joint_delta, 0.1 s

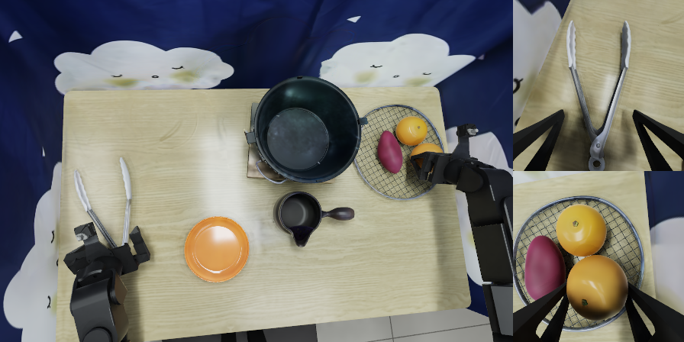R joints -8 44 8 -72 -50 1 55, 419 -491 53, 43 2 -90, -12 -99 -8, 70. L joints -17 -5 5 108 6 9 -56, 304 275 38, 56 12 -82, 21 -98 0, 99. Camera 334 26 733, 14 -12 -98, -9 -99 10

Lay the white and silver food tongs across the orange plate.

R497495506513501505499517 L530496500450503496524498
